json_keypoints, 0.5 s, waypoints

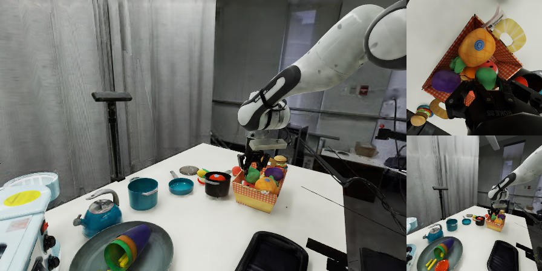R 582 -333 106, -3 1 -100, 67 74 -1, 50. Camera 329 422 488, 54 -80 -27, -82 -57 5
{"arm": {"points": [585.3, -333.9, 226.0, 558.7, -358.6, 106.4, 605.4, -306.8, 105.7]}}

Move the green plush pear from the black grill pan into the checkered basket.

{"arm": {"points": [586.9, -333.3, 226.5, 554.4, -369.3, 106.8, 618.0, -298.2, 106.2]}}
